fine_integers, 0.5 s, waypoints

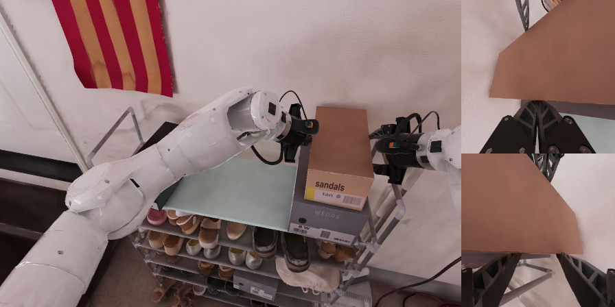R 672 -205 428, 57 49 -66, 71 11 70, 59. L 666 -57 416, 58 -52 -62, -78 -14 -61, 0. Camera 102 -42 859, 69 26 -68, 36 -93 0
67238,-20486,42821,15701,21862,11903,5932,66624,-5673,41625,-18934,20150,-13287,0

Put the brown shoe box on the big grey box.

67120,-19780,42724,15484,21989,12050,5970,65861,-7197,41580,-18643,20508,-13554,0
